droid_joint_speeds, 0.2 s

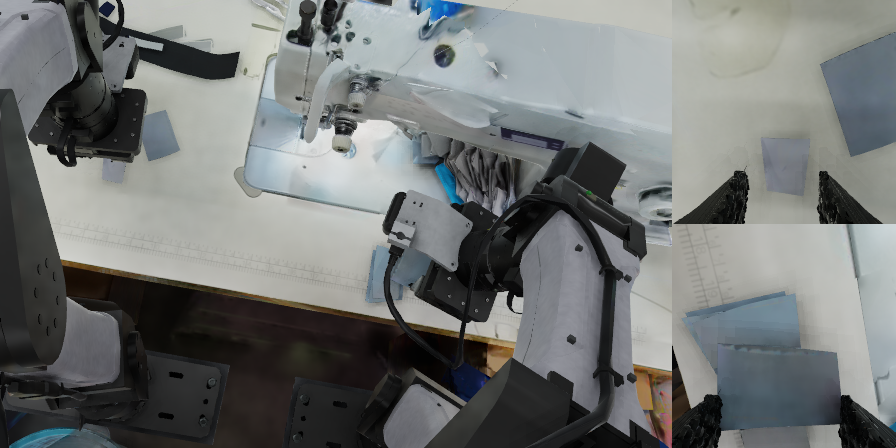R joints -22 73 35 -53 -19 -101, 180 -156 46, 12 30 -95, 97 -23 5, 58. L joints 17 90 49 -46 0 10, 243 212 34, 4 1 -100, 11 -99 -1, 36. Camera -3 -2 708, 30 -7 -95, 17 -98 12

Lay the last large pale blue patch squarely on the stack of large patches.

[0.14, 0.10, -0.01, 0.04, -0.08, -0.30, 0.42, 0.00, 0.01, 0.01, -0.01, 0.00, 0.00, 0.60]
